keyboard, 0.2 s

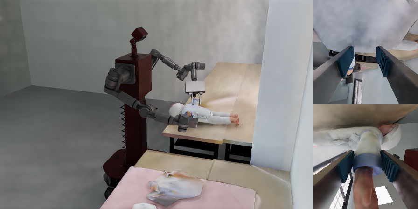R 215 787 1920, 22 12 97, -97 -9 23, 46. L 287 752 2090, 4 79 -61, 100 -1 6, 42. Base. Camera 888, 0 34 94, 100 0 0

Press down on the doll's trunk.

R> x41 L> a2 f4 x2
